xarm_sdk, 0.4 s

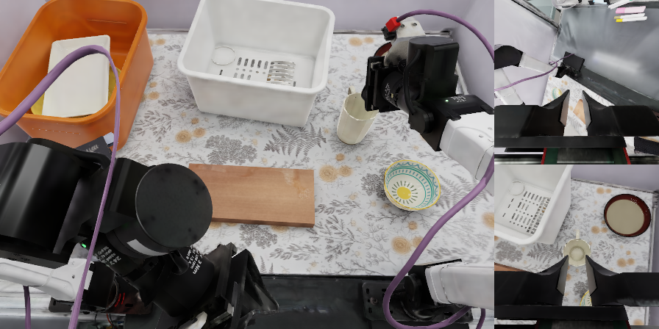R 384 -229 188, 83 16 -53, 19 -98 0, 32. L -69 4 361, -46 -66 -59, -36 75 -56, 26. Camera -118 8 775, 48 2 -88, 3 -100 -1
right.set_servo_cartesian([384.2, -229.2, 188.1, 180.0, -57.9, 11.3])
right.set_gripper_position(294)
left.set_servo_cartesian([-69.0, 4.0, 360.6, -136.6, -35.4, 177.0])
left.set_gripper_position(237)

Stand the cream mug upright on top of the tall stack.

right.set_servo_cartesian([396.0, -226.6, 170.0, 180.4, -60.3, 10.9])
right.set_gripper_position(777)
left.set_servo_cartesian([-68.9, 4.0, 360.6, -136.5, -35.4, 177.0])
left.set_gripper_position(242)
